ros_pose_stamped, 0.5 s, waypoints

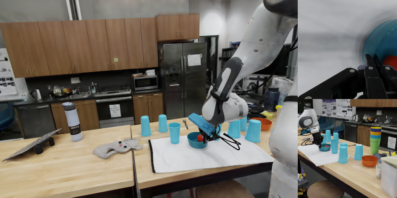R 401 -10 50, 26 4 -96, 95 17 26, 4. Camera -204 439 494, 94 -24 -25, -27 -96 -9
pose: {position: {x: 0.4012, y: -0.0097, z: 0.0496}, orientation: {x: 0.636, y: 0.760, z: 0.099, w: 0.089}}
gripper: {position: 0.0036}

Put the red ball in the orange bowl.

pose: {position: {x: 0.4018, y: -0.0094, z: 0.0503}, orientation: {x: 0.638, y: 0.759, z: 0.095, w: 0.087}}
gripper: {position: 0.0223}
